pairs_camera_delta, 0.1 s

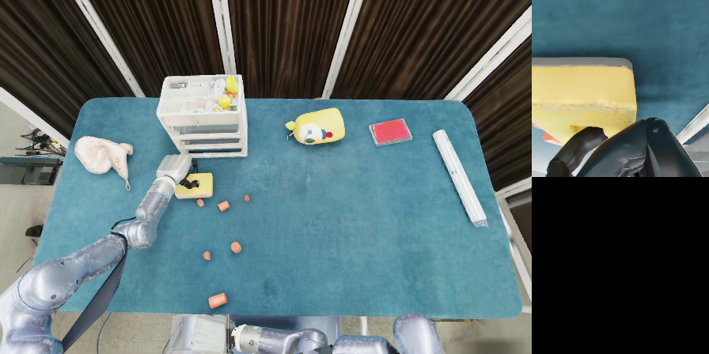R -146 439 771, -11 78 62, -99 -9 -7, 2, tips -19 101 98, -42 111 127, -38 81 81, -50 80 68, -57 81 48. L -218 4 895, 57 31 76, -2 -92 39, 13, tips 12 95 109, 35 112 138, 32 78 86, 43 79 71, 57 78 60. Camera 858, 0 -36 -93

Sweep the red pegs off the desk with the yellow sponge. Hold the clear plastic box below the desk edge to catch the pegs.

R: position x=+0 y=+0 z=+0 rotation rx=-0.1 ry=+0.0 rz=+0.1 grip=-2 thumb thumb_x=+0 thumb_y=+0 thumb_z=+0 | L: position x=+1 y=+9 z=-4 rotation rx=+0.2 ry=-0.4 rz=-0.8 grip=-13 thumb thumb_x=+0 thumb_y=+0 thumb_z=+0
